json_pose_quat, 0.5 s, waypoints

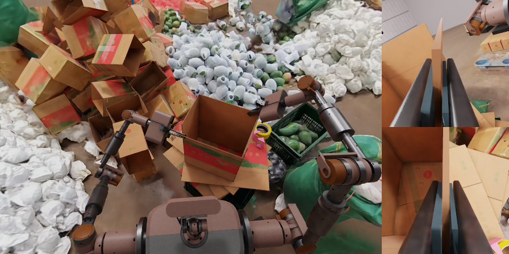R 493 -299 1132, 30 59 -75, 89 -46 0, 3. L 403 22 1111, -46 -89 1, -79 41 -47, 3. Camera -119 12 1940, 56 -3 -83, -6 -100 -1
{"right": {"position": [0.493, -0.299, 1.132], "rotation": [0.188, -0.798, -0.486, -0.304], "gripper": 0.003}, "left": {"position": [0.403, 0.022, 1.111], "rotation": [0.500, 0.209, -0.673, 0.503], "gripper": 0.003}}

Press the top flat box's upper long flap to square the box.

{"right": {"position": [0.491, -0.298, 1.131], "rotation": [0.190, -0.795, -0.490, -0.302], "gripper": 0.026}, "left": {"rotation": [0.500, 0.209, -0.673, 0.504], "gripper": 0.000}}
